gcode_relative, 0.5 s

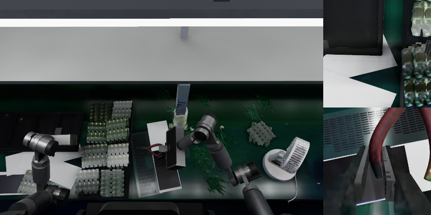R 320 -31 142, 1 47 -88, 100 0 0, 12. L 396 402 125, 31 -1 -95, 3 -100 2, 92. Camera 32 -43 1169, 46 0 -89, 0 -100 0

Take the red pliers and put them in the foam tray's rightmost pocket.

T1 G91 G1 X0.0 Y0.0 Z0.0 A0.0 B0.0 C0.0 S0.0
T2 G91 G1 X7.3 Y-95.8 Z-6.7 A-4.1 B-1.0 C-24.1 S92.0
